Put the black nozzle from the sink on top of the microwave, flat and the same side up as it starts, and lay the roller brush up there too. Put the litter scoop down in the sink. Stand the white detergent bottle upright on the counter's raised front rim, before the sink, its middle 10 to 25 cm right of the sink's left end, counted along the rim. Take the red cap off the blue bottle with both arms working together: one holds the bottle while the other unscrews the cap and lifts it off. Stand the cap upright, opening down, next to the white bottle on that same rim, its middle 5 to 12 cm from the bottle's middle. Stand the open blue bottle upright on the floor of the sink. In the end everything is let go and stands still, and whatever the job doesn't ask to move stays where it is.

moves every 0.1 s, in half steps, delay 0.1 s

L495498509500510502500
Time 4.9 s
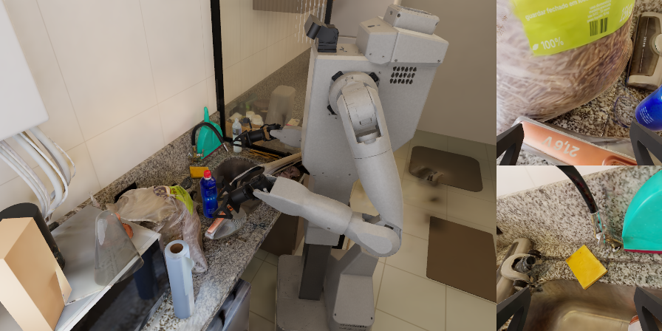C534 R482699598406532508519531593089e635693558 L469702475419558510511499599089e612692431

L488492521502520504500
L479488528503534506500
L473488533501544506500e430452376
L466482539501556508495e402432353
L463480550501570510495e379416347
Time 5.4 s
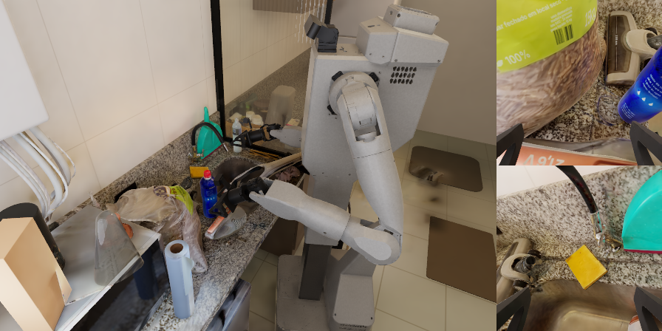C534 R482699598406532508519531593089e635693558 L466701482423556531535496594087e604686418

L459476558503584510493e357406351
L457474556503590510500e347406370
L462474542501576510500e366418398
L461472534501572510500e368426418
L465474517499556508500e394442444
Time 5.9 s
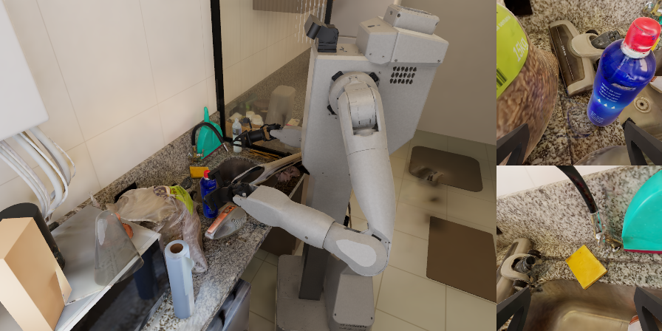C534 R482699598406532508519531593089e635693558 L462699493444552565573494568080e585675400

L468474519499552508500e402456467
L469476515499538508500
L472476521503536508494
L480480520503532506494
L478480520501532506500
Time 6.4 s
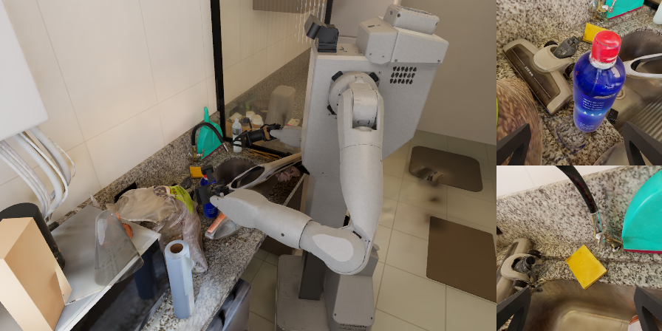C534 R482699598406532508519531593089e635693558 L459697498470550581593496537074e567667394

L480478520501530506500
L476476522503534506500
L480478520503530506500
L476478522503532506500
L482480524503530506500
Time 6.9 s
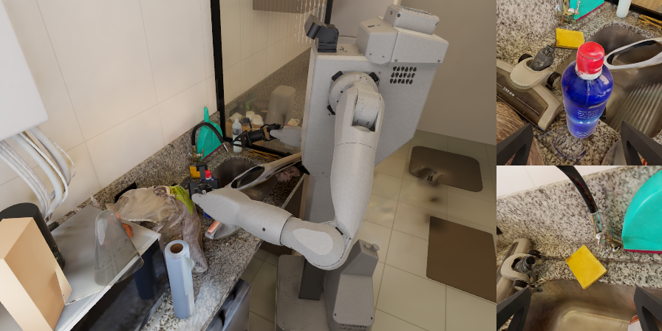C534 R482699598406532508519531593089e635693558 L457694501493549587599497510074e554666397

L478478526501534506495
L484480522500528504495
L476474524501536506500
L483476530501544506500
L479476532501546506500
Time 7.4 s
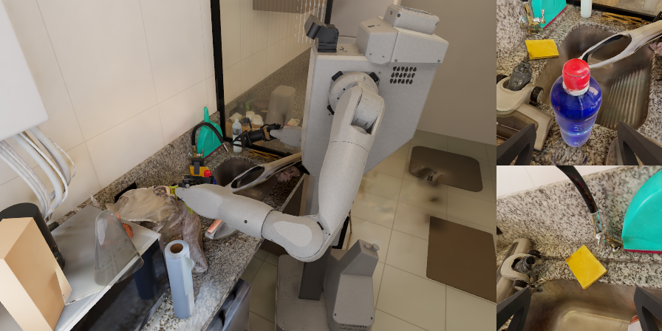C534 R482699598406532508519531593089e635693558 L456692505520549585598497479069e540665404

L473470533503536506500
L476474526500530504500
L486482519500524504500
L489490515498518504500
L493492511500510504500e474480504
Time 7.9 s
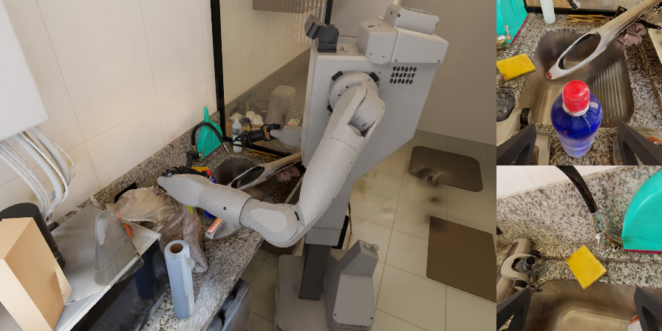C534 R482699598406532508519531593089e635693558 L453688510539549578590499456068e527664414

L497498508e485482495
L496492500
L494492499
L496496500
L498496504
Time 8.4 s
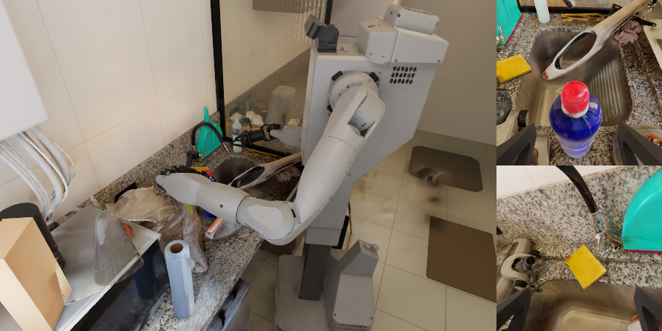C534 R482699598406532508519531593089e635693558 L453689511541549577589499454068e525662414

L498496504
hold
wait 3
R495502494500498502500e498500500
R484508479503490508500e494502505
R472518454505480514500e489506507
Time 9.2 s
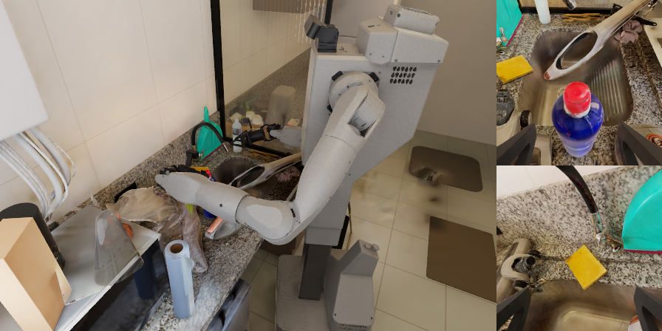C534 R481699597405530506516531594089e634694558 L453688511540549577589500454068e524662414

R463532429508468517500e485508513
R459538409510460523500e477512516
R468550397514452525500e476512518
R481560381516446523500e474512521
R498568376518444522500e474512521
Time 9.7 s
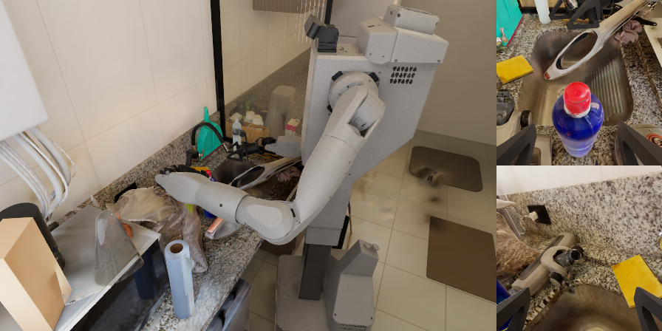C534 R473709572405512471474521594089e631696561 L453688511540549577589500454068e524662414

R515570378518444520500e474512521
R530574391518446516500e476510518
R535568408515452513500e478508518
R532554435513462509500e483506514
R522534462509476505500e489504509
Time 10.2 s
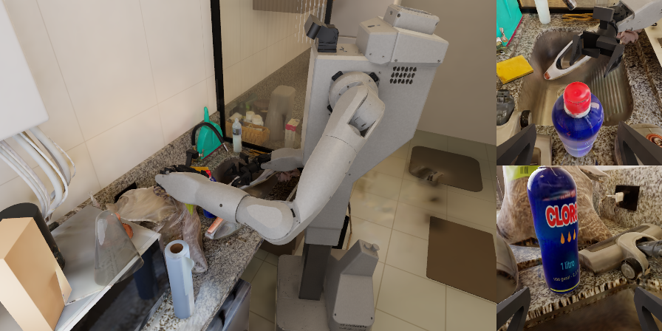C534 R480724547424506436436504577089e626698564 L453688511540549577589500454068e524662414

R507514487504492504500e494502505
hold
hold
hold
hold
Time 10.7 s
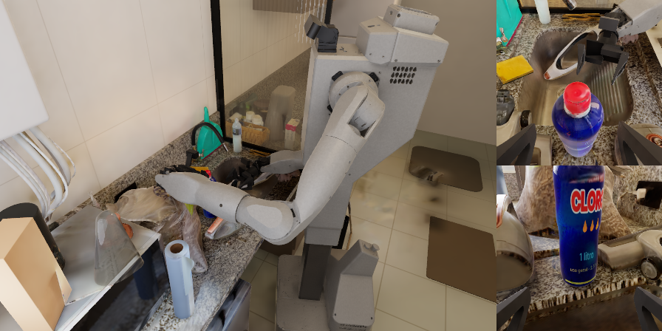C534 R481728544428506431431501572089e623698565 L453688511540549577589500454068e524662414

R480484484 L505504510
R461468468 L510510521
R432446440e451514515 L517518535498498498493
R414428420e435516516 L524524544498500498493e499504506
R412440416 L526522544500502500491e496502504
R409458430 L521522534
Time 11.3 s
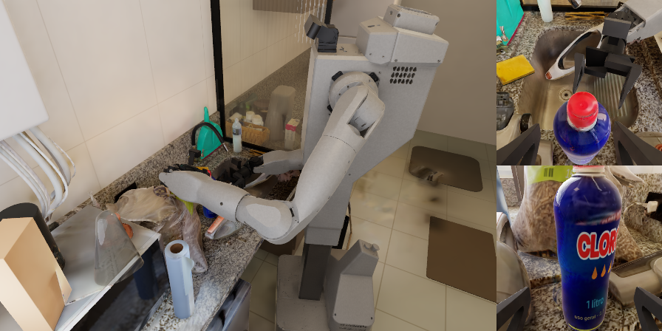C534 R467716528429506430430499571089e614700566 L456693518540551576589498454059e524663415

R426480443e428508503 L512510523502500500495
R451490444e446508519 L508508517
R476500480500498498460 L507506511500500500460
R487510511502502498460 L505504506500500500460
R499506506500502498460 L502502502500500500460
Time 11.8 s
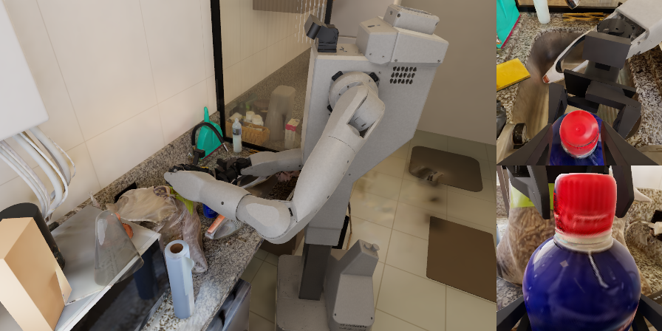C534 R455712518429504429429500571065e602702567 L457694521540550577589500455031e524664416

R499506506500502498460 L502502502500500500471
R499506506500502498460 L502504502500500498471
R499506506500502498460 L502502502500500498471
R499506506
R498506504
R498506504
R498506504
R498504504
R498504502
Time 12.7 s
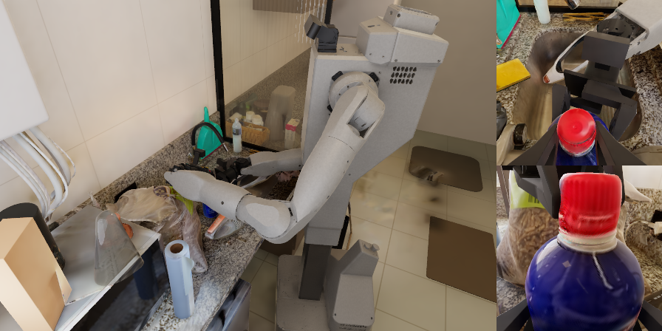C534 R455712518429504430429500571065e602702567 L457694522539550577589500455031e525664416

R500504502
R500504502
R498504502
R500504502
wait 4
L500500500500490500490
L500500500500482500490
L502504500500470500490
L502502500500462500490
L502504500500450500490
L502504496500444500490
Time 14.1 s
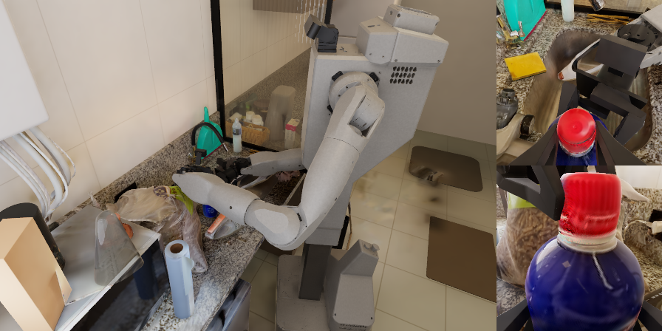C534 R455712519428504430430500572065e602702567 L456694522516550585598499481031e534666410

R502502496 L501506494500442500490
R504502496 L501506494498442500490
R504502496 L501506494498442500490
R504502496 L502506496500444500490
R504502498 L506504497500446500490
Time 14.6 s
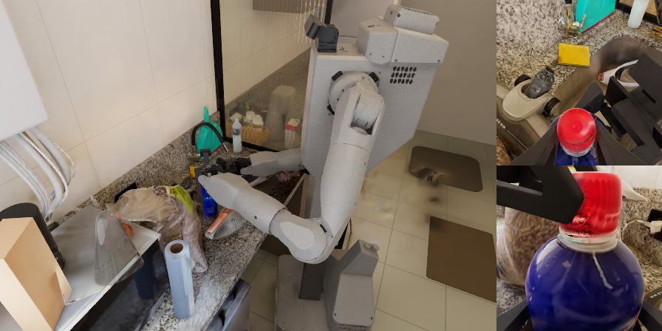C534 R455712519428504430430500572065e602702567 L456694522476550583596500527031e550672405

L502502500500444500490
L502500500500444500490
L500502500502444500490
L500502500502444500490
L500500500502444500490
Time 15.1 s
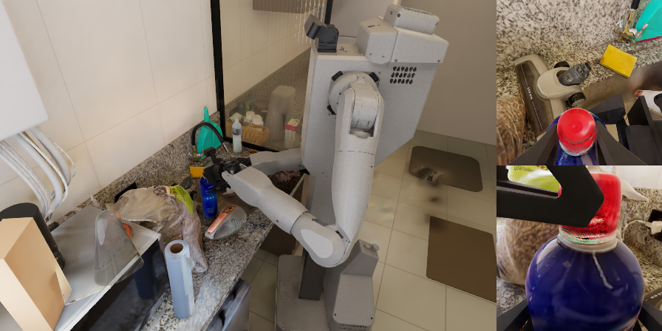C534 R455712519428504430430500572065e602702567 L456694522437550560569500573031e569686418

L500502500500446500490
L498502498500448500490
L498502498500454500490
L498504498500460500490
L498492498500476498490e496506522
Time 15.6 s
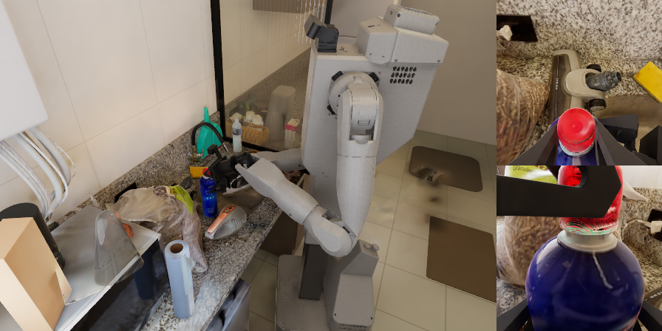C534 R455712519428504431431500572065e602702567 L455693521419549532537500593031e580697437

L498482498500492498490e470492479
L495472492
L493460493
L492458497
L494466497e468490477
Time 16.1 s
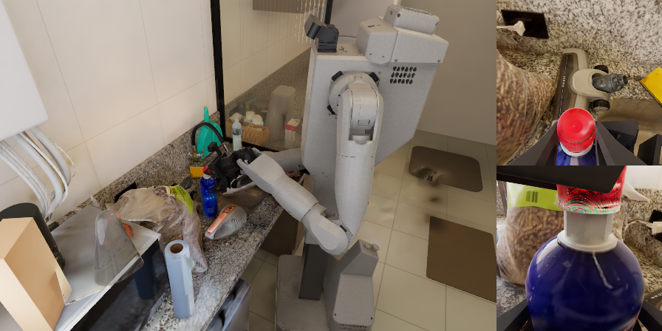C534 R455712518429504430430499571065e602702567 L456689521419551529534500594030e578698439

L496472496e463484465
L491472493
L493482495
L496490498e489496493
L498494500e491496491
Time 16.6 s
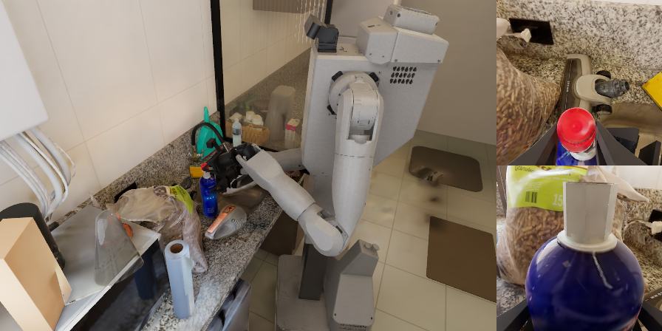C534 R455712519429504430430500571065e602702567 L455686520419551528533500594030e574696436

L498494500
L494490497
L496490496
L496492498
hold
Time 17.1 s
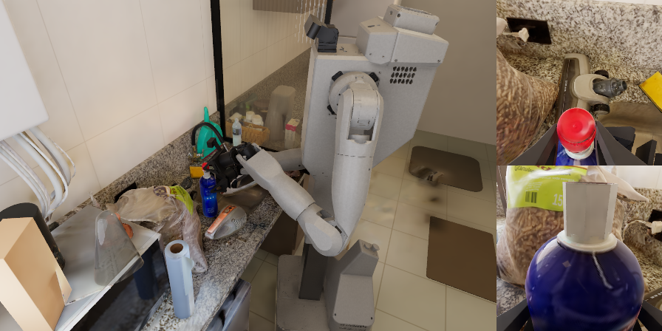C534 R455712519429504430430500571065e602702567 L455685521419551529533500594031e573696435

hold
hold
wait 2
L520498494500506502490
L539498490500512504490
L569504483498522504490
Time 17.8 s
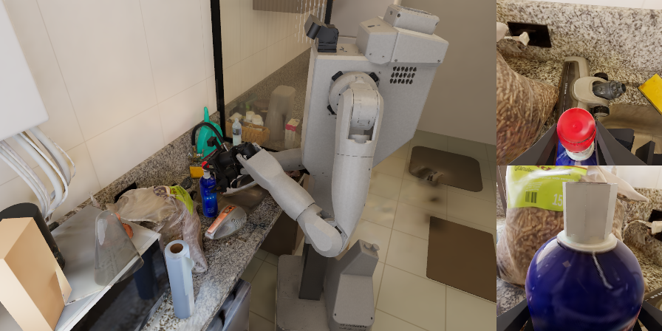C534 R455712519429504430430500571065e602702567 L457682521419548532537500593031e574693430

L588516480496526504490e529434363
L611538481494538503490e529406339
L634554489494550503490e532384328
L646572494494558501490e534376334
L628570492492550501490e529394365
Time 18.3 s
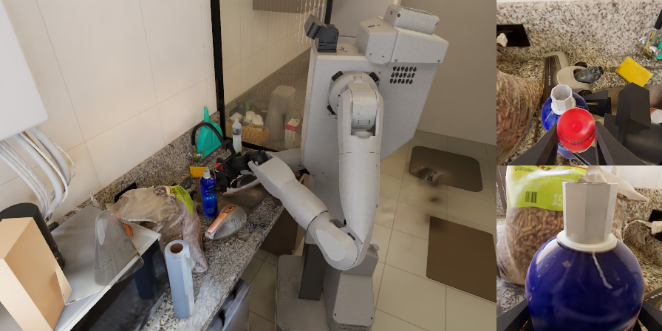C534 R455712519429504430430500571065e602702567 L473686519425546548555502583031e578681408

L646592496492558499490e528386373
L655606499494564497490e521390387
L661622501493570495490e515400404
L656632497493568495490e509418429
L638634491491562495490e506444455
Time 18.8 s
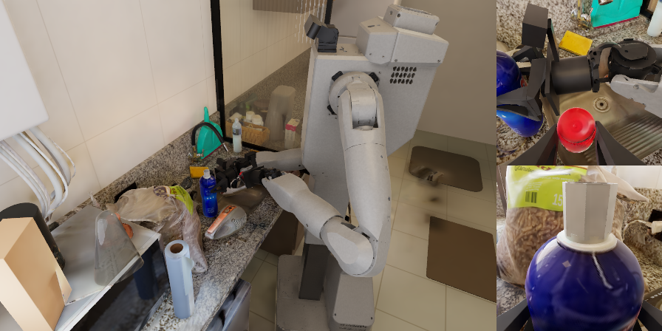C534 R455712519429504430430500571065e602702567 L503704523455546576587503549031e582666390

L601614486493546495490
L570586497498536496490
L559576504500530498490
L549570505500526500490
L541566506502522498490
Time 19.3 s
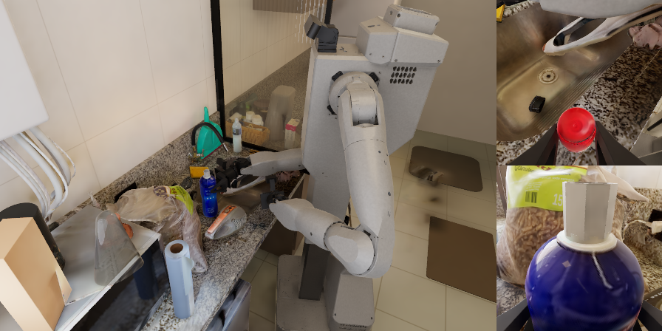C534 R455712519429504430430500571065e602702567 L525728522485550585599501517031e582661386

L534566503500518498490
L516556502500510500490
L508548503
L502538502
L502530502
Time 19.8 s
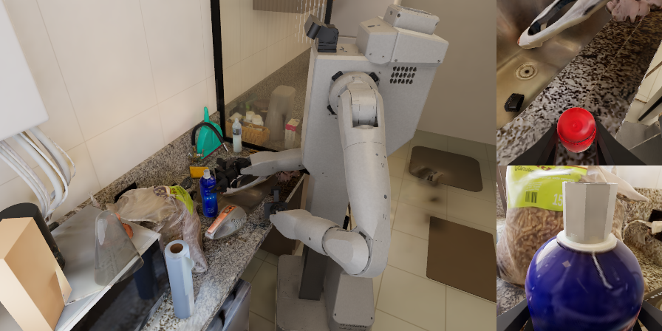C534 R455712519429504430430500571065e602702567 L530742522492550586600500509031e583665390

L502516502500502498529
L502506504500502500529
L502506502498500500526
L502504500498500500507
L504504500
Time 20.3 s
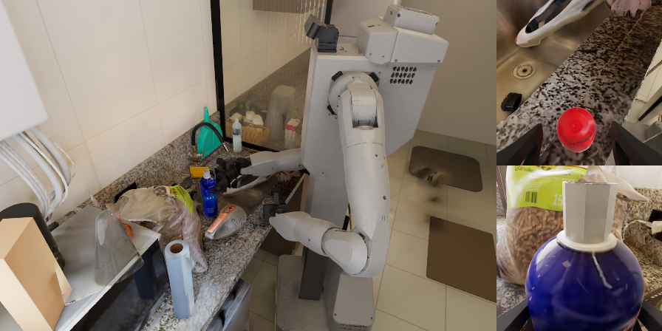C534 R455712519429504430430500571065e602702567 L530743522493550586600500508057e583667391

L502504502
L502502502
hold
hold
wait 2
R500500500500500500525
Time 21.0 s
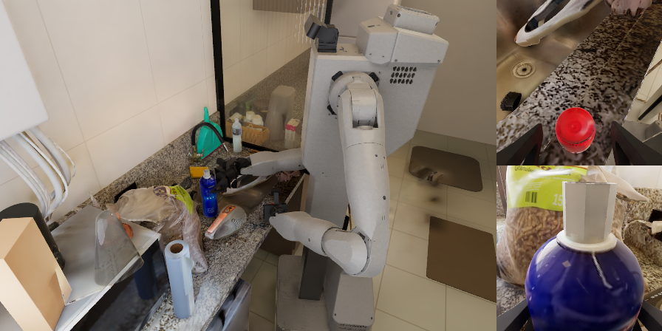C534 R455712519429504430430500571065e602702567 L530743522493550586600500508057e583667391

R500500500500500500525
R500500500500500500523
R494476501497500508505
R490470499499500508500
R490476499
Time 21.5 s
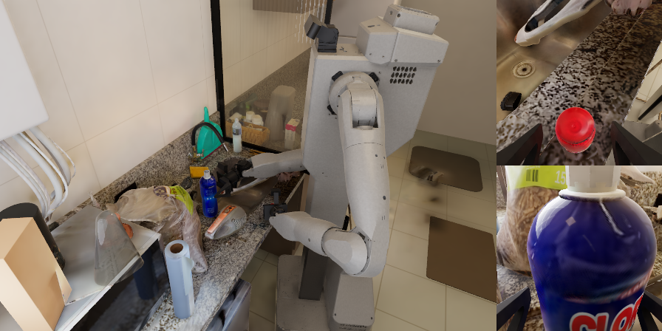C534 R457717519429508430430501571089e603702567 L530743522493550586600500508057e583667391

R494486499
hold
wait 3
R502500500e504500498
R507500505500502500500e510500499
R513502511500504500500e520498498
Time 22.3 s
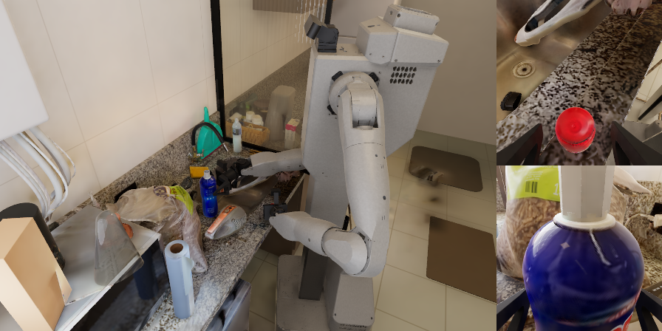C534 R456714519429506430430500571089e604702567 L530743522493550586600500508057e583667391

R520500520500508500500e530498497
R529506525500510498500e542496496
R537504529500510498500e550494497
R539502534502512498500e556492497
R544502540502514498500e562490496
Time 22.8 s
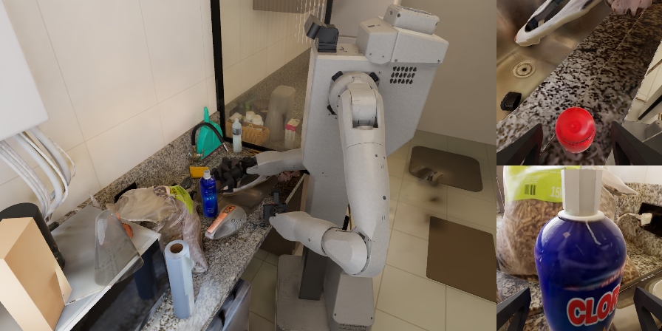C534 R462713525423506436436500577089e612701566 L530743522493550586600500508057e583667391

R550502541502514498500e568486496
R555502545502514498500e572484495
R557498549504516498500e574480495
R559496551504516498500e576478495
R563494548504516500500e578474495
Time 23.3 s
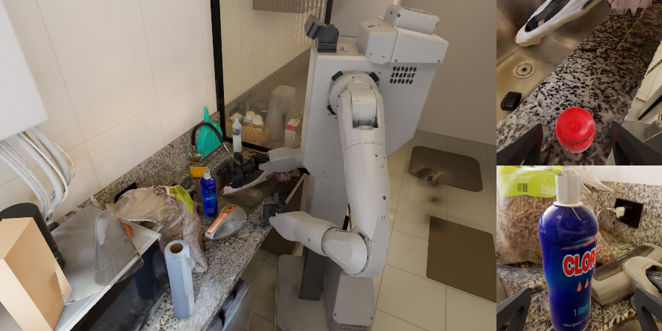C534 R474712537416508447447499585089e628697565 L530743522493550586600500508057e583667391

R563494550506516497500e576472495
R563490550506516497500e574468495
R559484551506516497500e572468495
R559484549506516497500e568466496
R557484545506514499500e564466494
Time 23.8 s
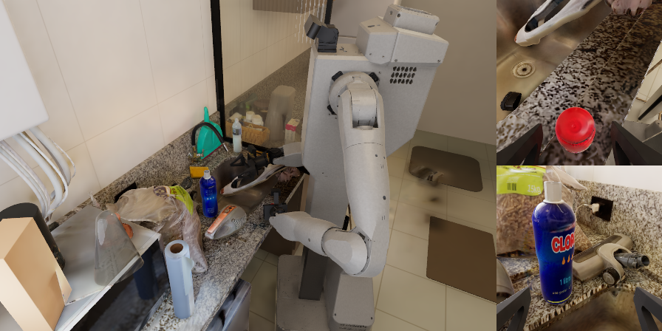C534 R487708549409510460459495591089e645690564 L530743522493550586600500508057e583667391

R552486541506512499500e558466494
R548486540506512497500e552468495
R541482534504510498500e546470496
R535484527504508500500e538474496
R528488523504508500500e530478497
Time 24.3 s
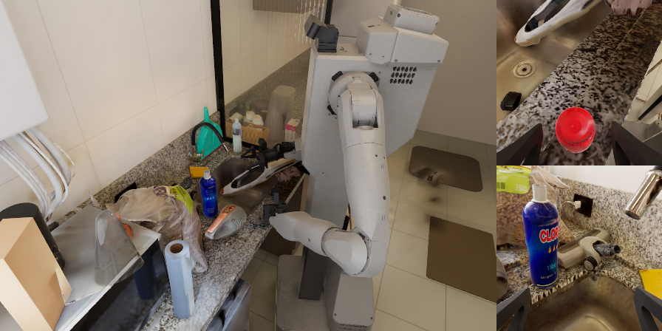C534 R498704558406512469467491594089e656683564 L530743522493550586600500508057e583667391

R522492516502506500500e522484498
R513494511e514490497
R507498505e506496497
hold
hold
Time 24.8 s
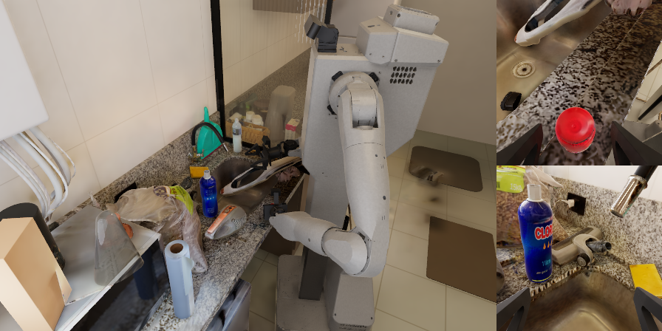C534 R501703560405512471470490595089e659681563 L530743522493550586600500508057e583667391

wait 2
R493486513502502502500e496502498
R478452542503510506500e486510499
R460400582505518516500e470522499
R449350615506526524500e454532498
R453308635507530531500e440538498
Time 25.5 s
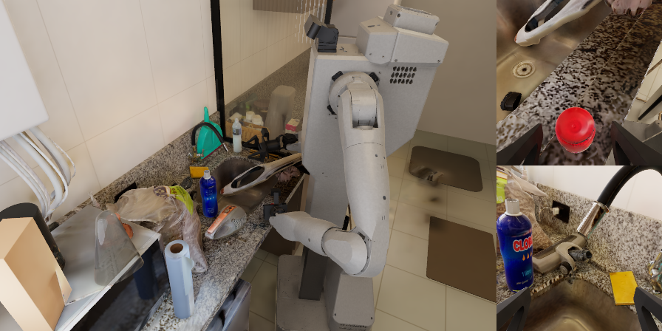C534 R496687575402506482481485597089e655683563 L530743522493550586600500508057e583667391

R471284635507532535500e434540498
R496276627507532535500e432538498
R518280609507530533500e431536496
R537298589505526532500e435530496
R545328568505522530500e443526497
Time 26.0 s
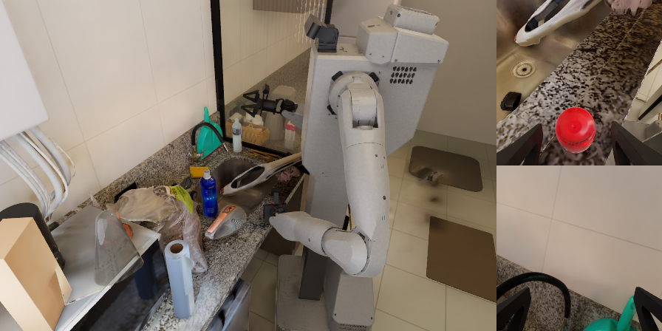C534 R496635606403478508513477597089e642691563 L530743522493550586600500508057e583667391

R543372546504518522500e456518498
R528424521501510514500e472510499
R511470507499504506500e488504497
R502496504
R500502502
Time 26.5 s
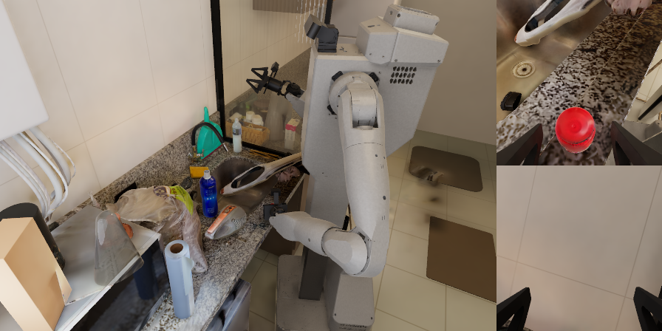C534 R502616612407466516524478595089e634695563 L530743522493550586600500508057e583666390

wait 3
L502482496
L503464492502500498500
L497438494500500500509
L489426491494502501509
L460454520480504504506
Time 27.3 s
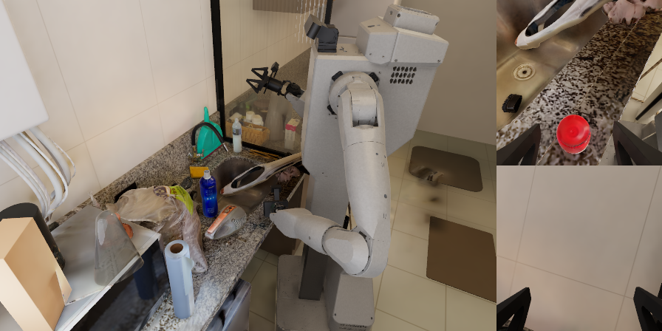C534 R502616612407467516524478595089e634695563 L530735521494552585600499508065e580666391

L434492546469506507500
L409514573467504511500
L430506565481502508500
L437520558478502504500
L453522537482502502500
